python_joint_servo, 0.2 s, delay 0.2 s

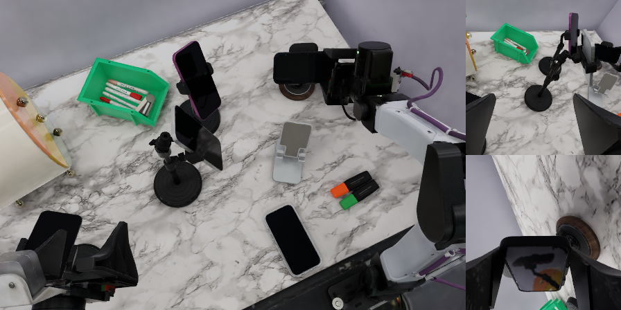R joints -18 103 59 6 4 93, 473 -434 95, 71 -31 -63, -58 25 -78, 76. L joints -43 48 55 -14 -21 -18, 264 129 340, 92 -36 -13, -32 -91 26, 90. Camera 121 -16 853, 30 -15 -94, -41 -91 1
right.servo_j([-0.320, 1.801, 1.028, 0.101, 0.077, 1.616])
right.gripper.move(0.076)
left.servo_j([-0.758, 0.845, 0.965, -0.250, -0.374, -0.315])
left.gripper.move(0.090)

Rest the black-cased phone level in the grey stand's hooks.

right.servo_j([-0.322, 1.805, 1.016, 0.086, 0.080, 1.610])
right.gripper.move(0.090)
